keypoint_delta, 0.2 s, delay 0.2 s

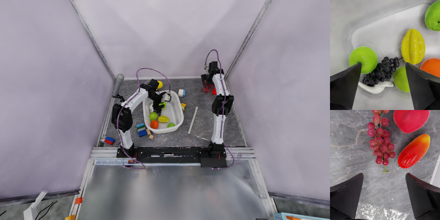R 360 831 714, 12 86 49, 98 -19 8, 77. L -50 820 506, 60 80 -5, -16 6 -99, 77. Camera 957, -3 87 49, 100 3 0

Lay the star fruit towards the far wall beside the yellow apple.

R500500500505499501496501500 L491520462470510491488516478
